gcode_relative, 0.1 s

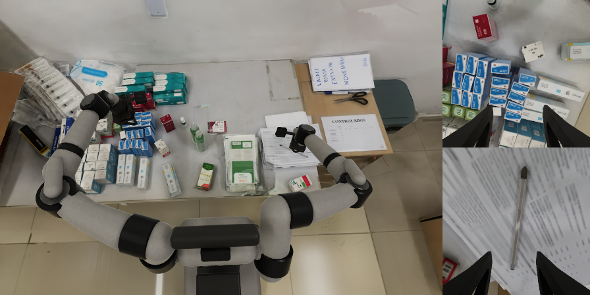R 431 -368 76, -2 -5 -100, 92 -40 1, 42. L 475 326 298, 8 -25 -97, -95 -30 0, 47. Camera -41 -17 1161, 40 0 -91, -2 -100 -1

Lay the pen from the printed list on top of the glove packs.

T1 G91 G1 X0.0 Y-0.2 Z-2.4 A-0.4 B0.3 C-0.8 S36.0
T2 G91 G1 X0.0 Y0.0 Z0.0 A0.0 B0.0 C0.0 S48.6
